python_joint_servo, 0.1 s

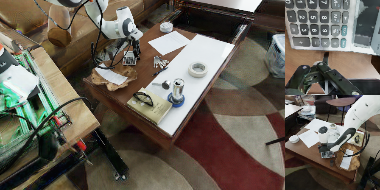R joints 16 94 0 -54 -22 153 77, 656 180 11, 12 -12 -99, 67 74 -1, 74. Camera 153 -586 715, 33 52 -79, 77 -63 -10
arm.servo_j([0.285, 1.647, 0.007, -0.938, -0.383, 2.662, 1.340])
arm.gripper.move(0.074)

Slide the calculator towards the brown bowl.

arm.servo_j([0.280, 1.621, 0.044, -1.007, -0.450, 2.743, 1.155])
